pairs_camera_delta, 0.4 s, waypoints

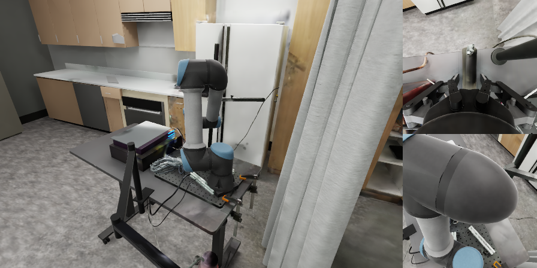R -50 84 1542, 11 83 55, 76 28 -58, 56. Camera 785, 0 -90 -44

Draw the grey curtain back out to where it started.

position x=-9 y=-72 z=-85 rotation rx=-0.1 ry=-1.4 rz=-0.7 grip=+1
